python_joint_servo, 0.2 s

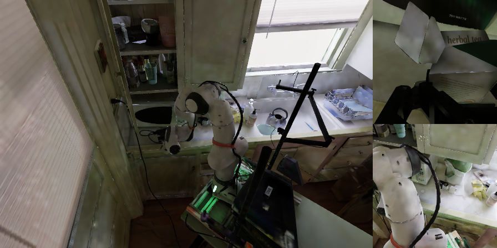R joints -10 21 14 -142 -138 129 -18, 559 -52 65, 75 -44 -49, -50 -86 1, 71. Camera -270 655 1197, 48 -55 -69, -76 -65 0
arm.servo_j([-0.178, 0.371, 0.242, -2.476, -2.400, 2.248, -0.313])
arm.gripper.move(0.071)

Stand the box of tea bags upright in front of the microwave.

arm.servo_j([-0.174, 0.377, 0.239, -2.462, -2.403, 2.252, -0.308])
arm.gripper.move(0.034)
